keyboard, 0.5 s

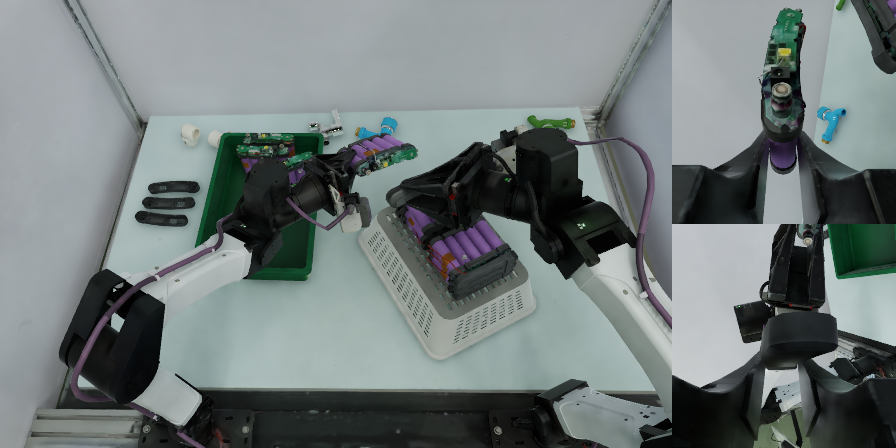R 79 604 441, -75 35 57, 24 94 -26, 26. L -10 695 573, 83 8 55, 16 91 -38, 21. Camera 963, -5 84 54, 100 6 0

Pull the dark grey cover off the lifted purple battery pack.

R> d10 r24 s34 i7 q2 j1 x26 L> a16 f18 w21 k6 q2 x21
